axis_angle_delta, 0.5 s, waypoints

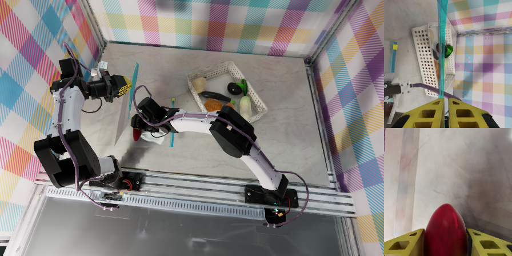R 241 260 37, 22 68 -69, 21 -73 -65, 37. L 294 268 241, 55 -77 -33, 9 -35 93, 3. Camera -185 3 860, 47 3 -88, 10 -100 2

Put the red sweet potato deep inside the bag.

right position: -0.6 0.7 0.1; rotation: 0.05 0.69 0.72 1.2; gripper: 0.0
left position: 0.0 0.5 0.7; rotation: 0.15 -0.86 -0.49 2.1; gripper: 0.0
